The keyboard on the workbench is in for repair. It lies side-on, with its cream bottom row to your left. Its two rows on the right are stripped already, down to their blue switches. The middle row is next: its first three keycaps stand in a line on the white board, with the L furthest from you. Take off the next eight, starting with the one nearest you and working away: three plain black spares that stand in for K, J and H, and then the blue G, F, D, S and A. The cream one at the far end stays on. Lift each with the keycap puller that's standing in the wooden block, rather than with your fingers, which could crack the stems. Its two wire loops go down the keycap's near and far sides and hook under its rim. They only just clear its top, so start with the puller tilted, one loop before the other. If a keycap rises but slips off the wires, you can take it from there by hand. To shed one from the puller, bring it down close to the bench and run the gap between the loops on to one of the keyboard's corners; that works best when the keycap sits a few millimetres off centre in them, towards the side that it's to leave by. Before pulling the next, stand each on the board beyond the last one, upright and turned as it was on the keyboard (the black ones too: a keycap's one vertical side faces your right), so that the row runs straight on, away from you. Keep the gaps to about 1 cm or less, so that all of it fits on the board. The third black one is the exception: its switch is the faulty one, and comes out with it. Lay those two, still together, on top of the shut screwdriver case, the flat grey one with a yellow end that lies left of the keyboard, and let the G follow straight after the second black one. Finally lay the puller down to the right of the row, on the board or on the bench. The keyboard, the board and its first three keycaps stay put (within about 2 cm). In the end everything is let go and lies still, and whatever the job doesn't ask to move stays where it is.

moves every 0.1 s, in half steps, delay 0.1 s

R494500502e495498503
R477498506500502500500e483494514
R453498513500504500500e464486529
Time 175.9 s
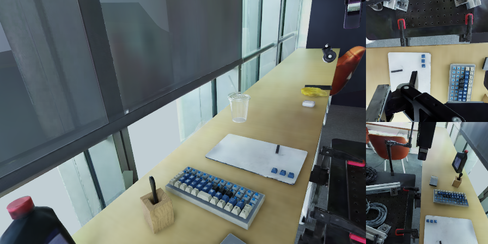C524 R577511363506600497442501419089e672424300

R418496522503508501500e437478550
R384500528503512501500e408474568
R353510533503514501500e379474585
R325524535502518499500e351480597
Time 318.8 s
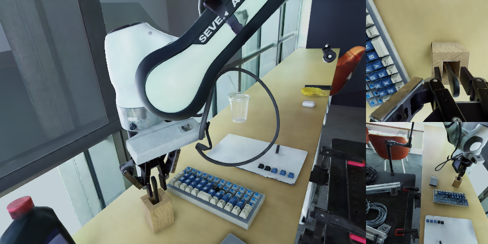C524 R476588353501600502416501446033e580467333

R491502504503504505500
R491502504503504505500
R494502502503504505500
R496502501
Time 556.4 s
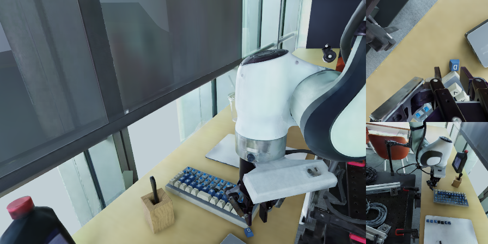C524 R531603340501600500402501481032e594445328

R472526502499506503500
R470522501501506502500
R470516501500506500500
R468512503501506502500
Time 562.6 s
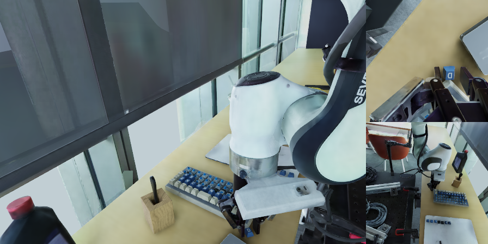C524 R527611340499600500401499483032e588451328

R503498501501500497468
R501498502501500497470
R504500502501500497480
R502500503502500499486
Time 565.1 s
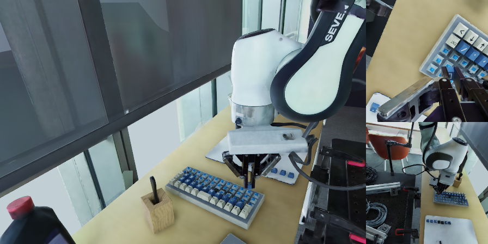C524 R533596362500600500400500509014e599442333

R490514574500524500490
R490518577498528501490
R489520590498532501490
R489520573497524499490
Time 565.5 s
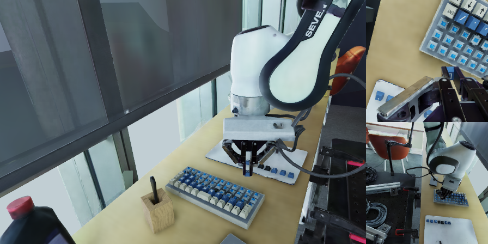C524 R534595373500600500402500522014e600442336

R488522578499526498490
R489522583500528500490
R489522594500532500490
R488522574498524501490
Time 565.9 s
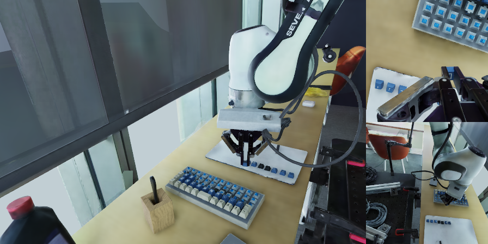C524 R536595384500600500406500534014e599444340

R488524578498524501490
R490524584498528501490
R491524593500530500490
R490522577500524500490
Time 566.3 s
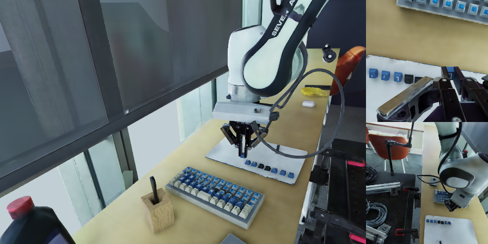C524 R537595395500600500411500545014e599446344

R489534568500522500490
R486542558498520501490
R486548553498518501490
R487548552498516501490
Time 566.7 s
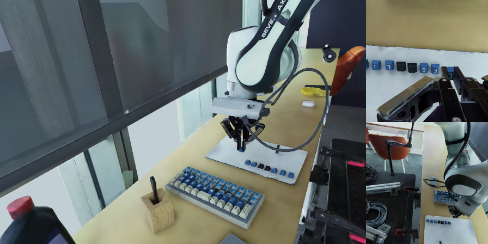C524 R538597404500600500417500555014e598450347

R488542542500512500490
R484542530500508500490
R484540518
R483542514
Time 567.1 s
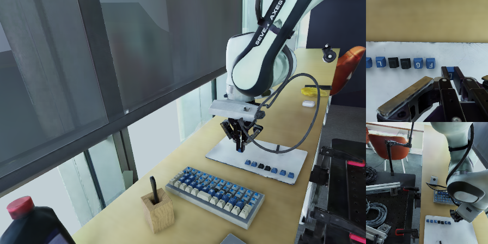C524 R538600408500600500419500558014e596453350

R485542513
R485542513
R485542513
R482538512
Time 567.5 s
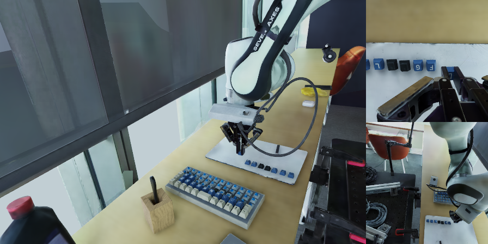C524 R538603408501600500419501558014e595455350

R482532512
R480528514
R480524514
R480522514
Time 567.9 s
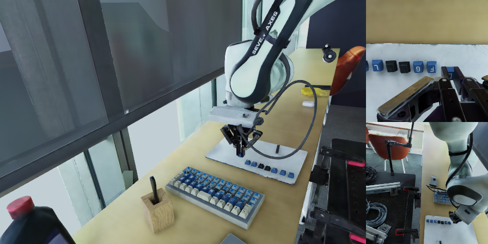C524 R539604408502600499419502558014e594456351

R482522512
R483522511
R490518510
R493510507
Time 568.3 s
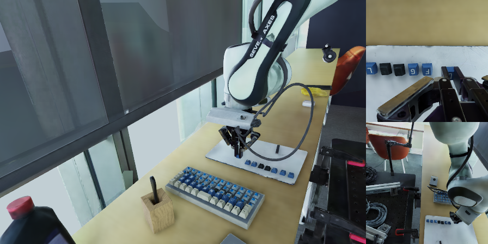C524 R537606409501600500419501559014e593458352

R497502502
R497496499
R501494497
R502494496
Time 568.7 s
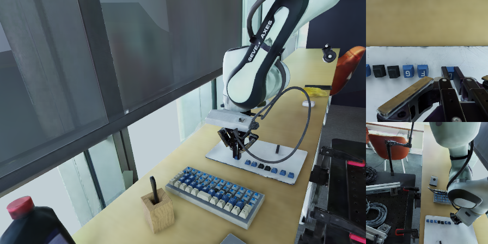C524 R536608410500600500420500559014e593459353

R503494498
R503494498
R503494498
R503494498
R503494498
R503496498
R505496497
R505498497
R507498495
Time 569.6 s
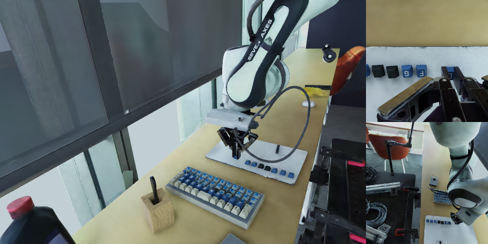C524 R536607410500600500420499559014e593459353

R507500495
R505500497
R503500498
hold
hold
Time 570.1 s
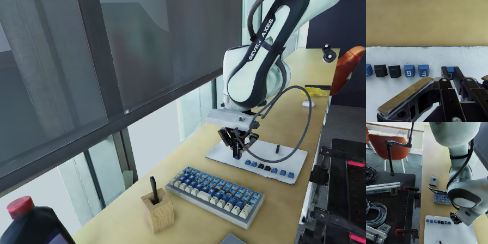C524 R536607410500600500420500559013e593459353

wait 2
R502506499
R502512499
R502512499
R500516500
R498518501
R497518502
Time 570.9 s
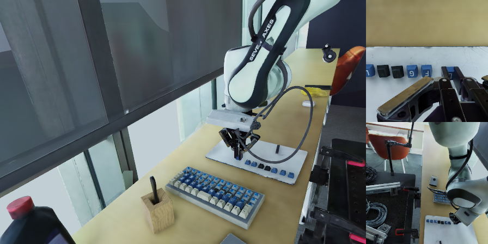C524 R537608409500600499420501559013e593459353

R495516503
R493516505
R493514505
R493514505
R493514505
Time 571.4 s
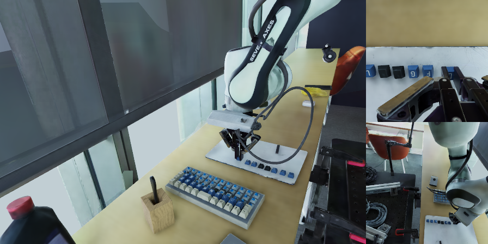C524 R537608409500600500420501559013e593459353

R493512505
R493508505
R493502505
R495500506
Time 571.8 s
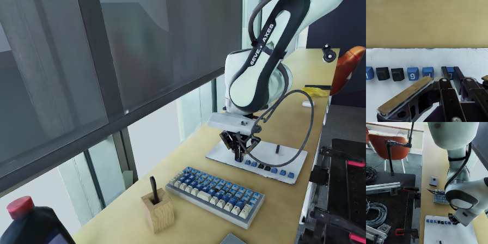C524 R537610409500600500420500559013e592460353

R496500505
hold
hold
hold
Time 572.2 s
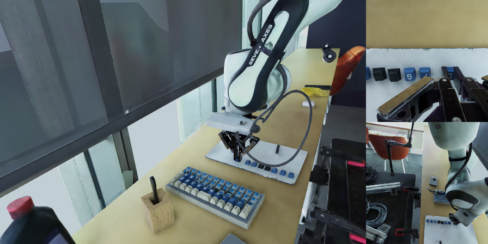C524 R536610410500600500420500560013e592460353

hold
R503500501499500498514
R502500499499500498509
R502500499499500498509
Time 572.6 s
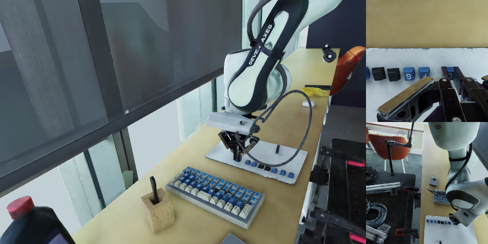C524 R536610410500600500420499559017e592460353

hold
hold
hold
hold
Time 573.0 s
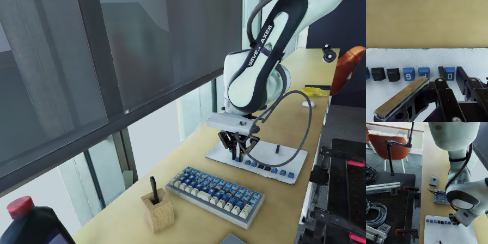C524 R536610410500600500420500559022e592461353

hold
hold
hold
hold
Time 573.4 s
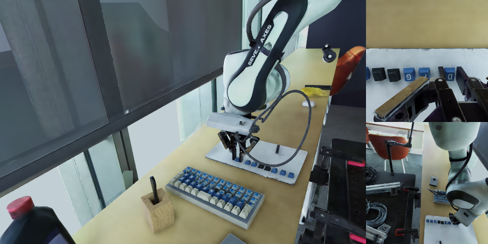C524 R536610410500600500420500559022e592460353

R503496501
R504492499
R504484499
R505476497
R503470498
R502468496
R497472499
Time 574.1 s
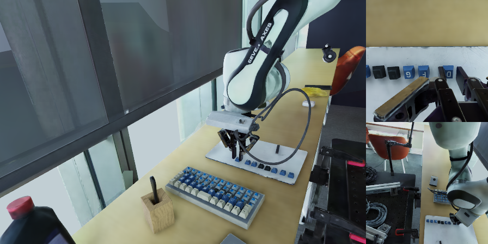C524 R536609410500600500420500560022e592460353

R491476504
R480484514
R469492521
R465502526
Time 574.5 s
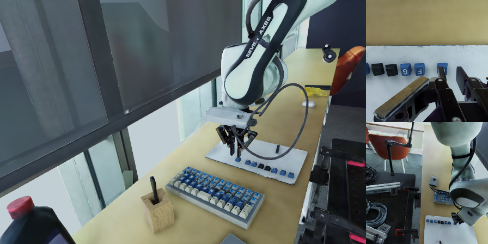C524 R534606411500600499420500560022e593459353

R463516528
R473530524
R481538518
R491536511
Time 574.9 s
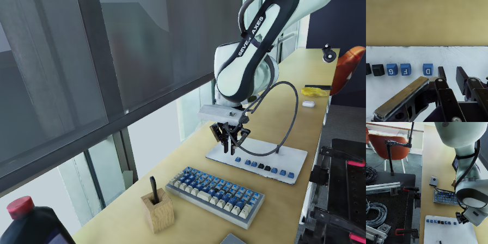C524 R530606414500600499419500559022e592462354

R497532507
R503520501
R506512498
R509506496
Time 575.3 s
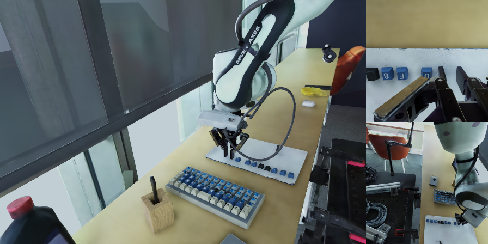C524 R530610414501600499419501559022e590465355

R513504494
R518502490
R520500486
R518498488
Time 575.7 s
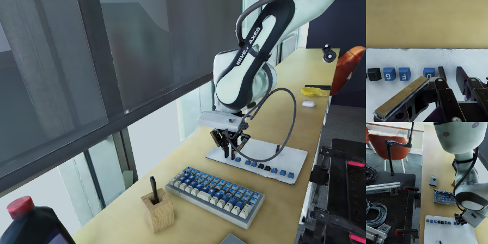C524 R531610414501600498419502559022e590465355

R515496490
R513494491
R512494492
R512494492
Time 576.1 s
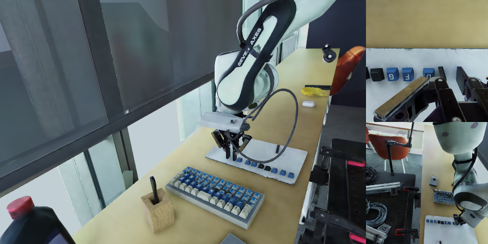C524 R532611413502600498419502559022e590465355

R510494493
R510494493
R509494492
R504494492
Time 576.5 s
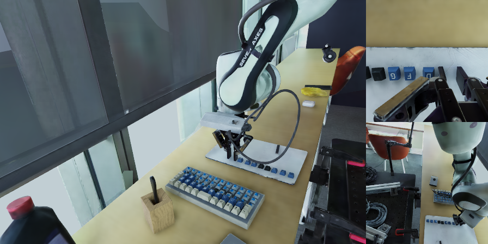C524 R533611413501600499419501559022e591464354

R500494493
R497496495
R496498498
hold
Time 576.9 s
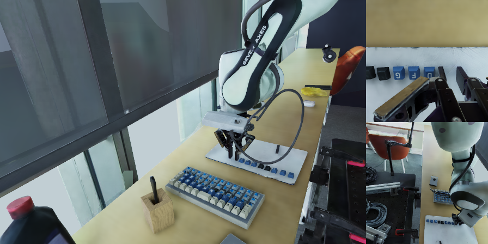C524 R534610412500600500419500559022e591462354

hold
R498502501
R498502501
R499502503
R499502503
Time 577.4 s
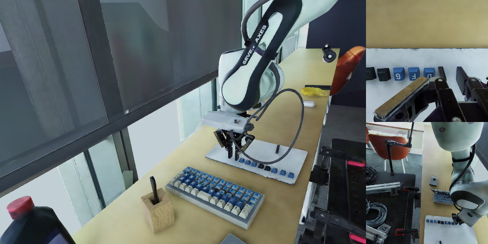C524 R533610412500600500420500559022e591462354

R499502503
R499502503
R499502503
R499502503
R499502503
R499502503
R499502503
R499502503
R499502503
R498496504500500500506
R496488505500500500506
R495474506
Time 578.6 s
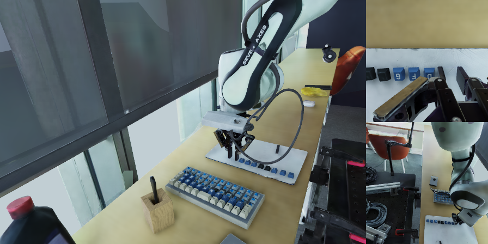C524 R533610412500600500420500559026e591462354

R495462506
R497446502
R502432499
R495438482496494498500
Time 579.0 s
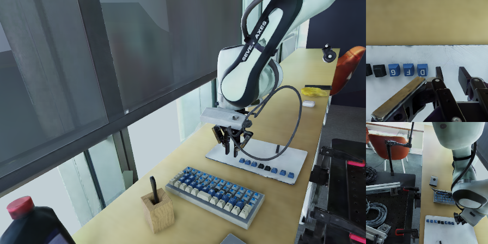C524 R532606414499600501420498559028e592461353

R490448468496486498500
R476454446495474496500
R464458430495464496500
R469464434495466496500
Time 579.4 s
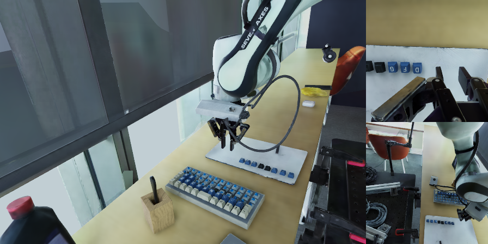C524 R528599412499600502416498554028e593457351

R464462433496464498500
R461458432496460498500
R471462443493464497500
R465460439493462497500
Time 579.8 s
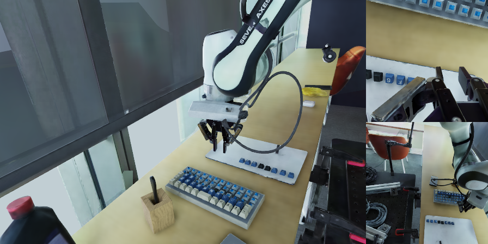C524 R519595401499600502407498537028e592455347

R460458438495458496500
R464462447495462496500
R456460443496460498500
R452458441496458498500
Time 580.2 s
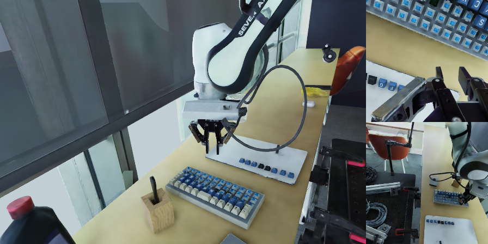C524 R513591395499600502403499523028e592454344

R461464449495464496500
R457462444495462496500
R453460442495458496500
R461464449496462498500
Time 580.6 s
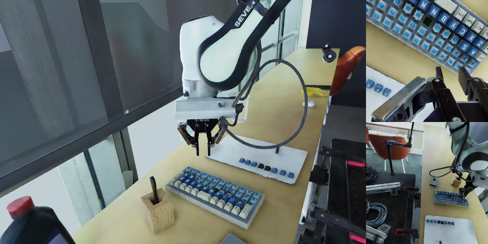C524 R505587386499600501400499503028e591453341

R457462444498460497500
R453460442497458495500
R461464449497462495500
R456462446495460496500
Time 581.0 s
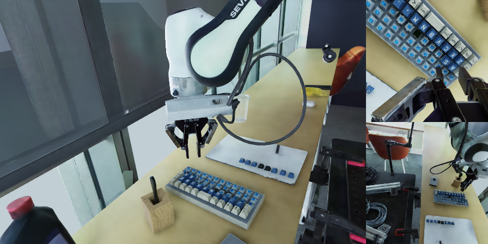C524 R497582378499600501401499485028e590453339

R452462443498458497500
R458468453498464497500
R453470449498462497500
R450470445497458495500
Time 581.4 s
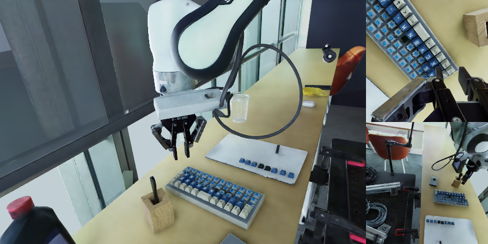C524 R491578371498600501404499470028e590453337

R455476451497462495500
R450486452497468495500
R453498457497476495500
R457504462498480497500
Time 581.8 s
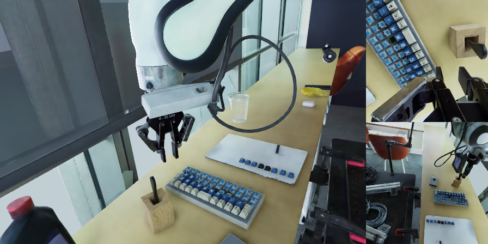C524 R483573362499600501411499455028e588454335

R460506467498482497500
R473506478498486497500
R478506481497490495500
R483508485495492496500
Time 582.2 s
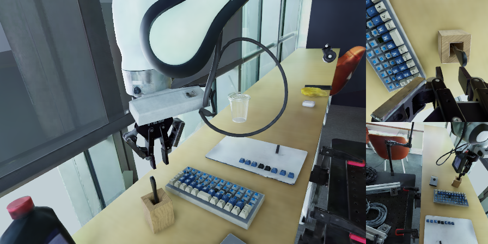C524 R479574358498600502413499451028e586457334

R483508485495492496500
R484508484496492498500
R483508482498494497500
R485506481498494497500
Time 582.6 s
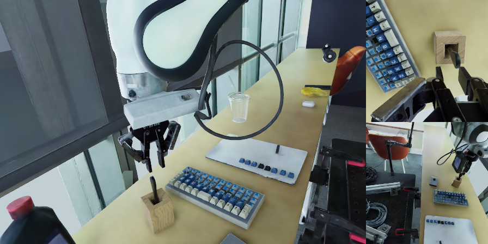C524 R477575357498600501413499450028e584459333

R485506481497494495500
R489504488497496495500
R493504493498496497500
R497502495
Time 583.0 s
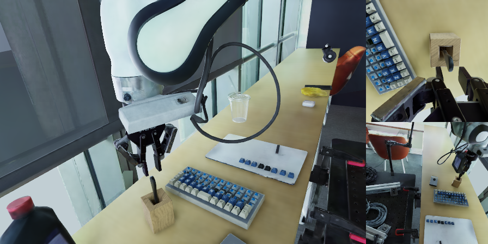C524 R475575355499600501414499449028e583461333

R498502497
R498500497
R498500497
R499500496
R499502496
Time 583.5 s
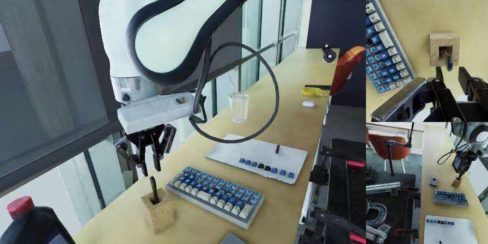C524 R475575355499600501414500449028e583461333

hold
hold
hold
hold
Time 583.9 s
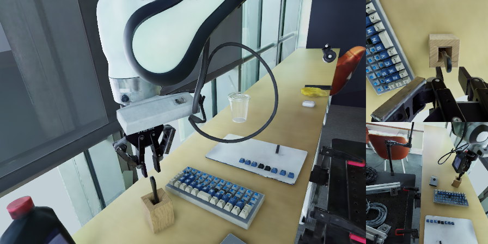C524 R475576355500600500415500448028e582462333

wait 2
R502510496
R502520492
R502536492
R500544493
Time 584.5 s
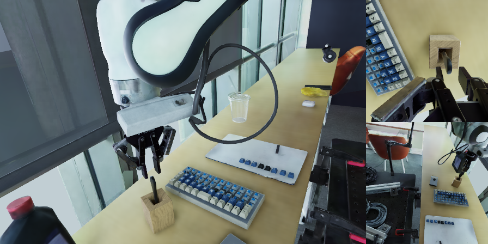C524 R475577354500600500415500447028e582463333

R498544497
R493536500
R488530501
R488524501
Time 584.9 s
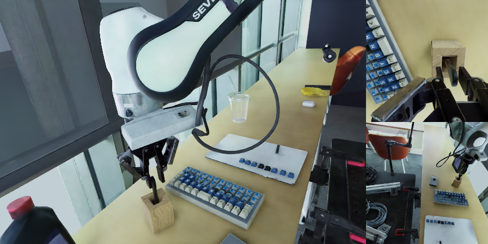C524 R477583353502600499415502447028e581465333

R487522502
R488522501
R488522501
R489520502
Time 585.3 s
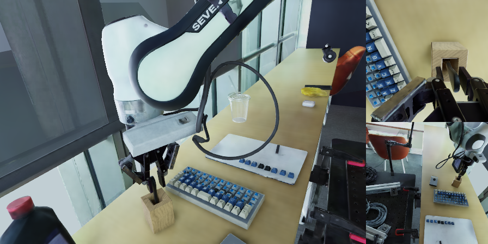C524 R477586353502600499415501447028e580467333

R488516503
R488510503
R488506503
R488502503
